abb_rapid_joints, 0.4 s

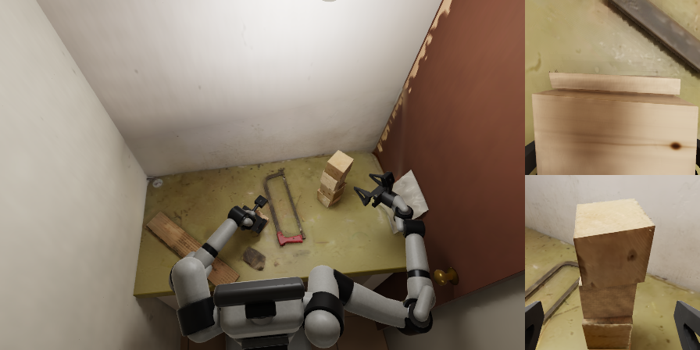R joints 42 74 53 -107 70 6 -51, 442 -435 298, 81 55 -21, 56 -83 -1, 89. L joints -12 18 -40 -102 18 69 -2, 445 -2 49, 30 -28 -91, -69 -73 -1, 78. Camera -138 -10 1304, 55 -3 -84, -10 -99 -3
T_ROB_R: MoveAbsJ [41.7,73.8,53.2,-106.8,69.9,5.7,-50.6], vmax, fine, tool0;
T_ROB_R: g_MoveTo 88.7;
T_ROB_L: MoveAbsJ [-12.4,17.5,-39.6,-102.1,17.7,69.5,-2.0], vmax, fine, tool0;
T_ROB_L: g_MoveTo 77.6;

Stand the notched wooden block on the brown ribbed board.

T_ROB_R: MoveAbsJ [41.6,73.8,52.8,-106.8,69.7,5.0,-50.6], vmax, fine, tool0;
T_ROB_R: g_MoveTo 89.6;
T_ROB_L: MoveAbsJ [-12.6,17.3,-39.4,-102.1,17.9,69.4,-2.4], vmax, fine, tool0;
T_ROB_L: g_MoveTo 60.8;
